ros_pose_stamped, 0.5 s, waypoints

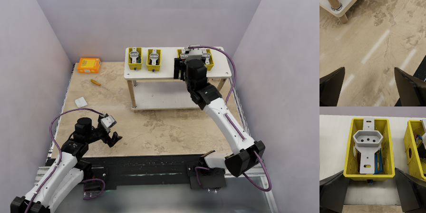R 392 -203 368, 97 -2 -25, -1 -100 3, 77. L 199 154 120, 52 -71 -47, -81 -59 0, 86. Camera -166 -26 983, 50 -6 -87, -7 -100 3
right_pose: {position: {x: 0.3918, y: -0.2031, z: 0.3680}, orientation: {x: 0.790, y: 0.006, z: 0.613, w: 0.015}}
right_gripper: {position: 0.0772}
left_pose: {position: {x: 0.1987, y: 0.1539, z: 0.1199}, orientation: {x: 0.765, y: -0.389, z: 0.456, w: 0.234}}
left_gripper: {position: 0.0856}

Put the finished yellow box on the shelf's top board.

right_pose: {position: {x: 0.3777, y: -0.2036, z: 0.3782}, orientation: {x: 0.781, y: 0.001, z: 0.624, w: 0.013}}
right_gripper: {position: 0.0782}
left_gripper: {position: 0.0859}
